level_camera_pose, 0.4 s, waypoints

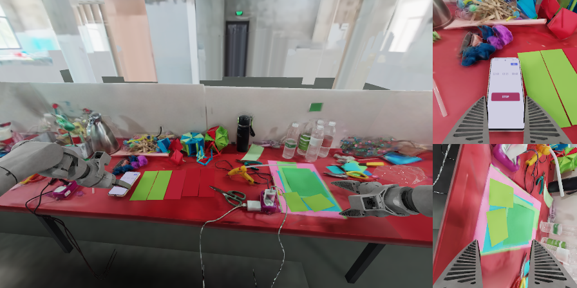R 470 517 482, -10 71 70, -10 -71 70, 104. L -453 574 611, 5 83 56, 100 0 -8, 76. Base. Camera 612, 0 50 87, 100 1 0
R617629371490571570490429570104 L387644403505583556600500492076 B500500500

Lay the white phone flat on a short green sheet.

R617629371490571570490429570105 L418633412522577559593502463034
